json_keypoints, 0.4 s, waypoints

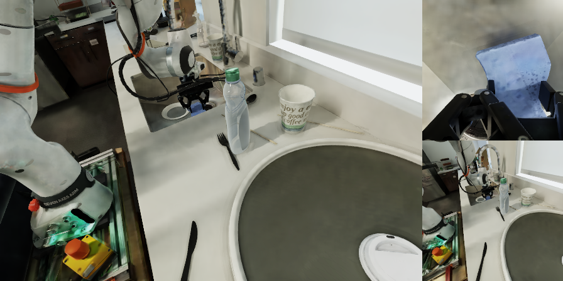R 466 294 -110, -1 1 -100, -98 20 2, 52. Camera 283 -482 415, 20 71 -67, 89 -41 -18
{"arm": {"points": [467.8, 292.3, 9.6, 501.6, 286.5, -111.0, 430.6, 300.8, -109.8]}}

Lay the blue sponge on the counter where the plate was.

{"arm": {"points": [415.4, 198.6, 148.0, 432.9, 181.6, 27.9, 396.2, 215.0, 28.1]}}
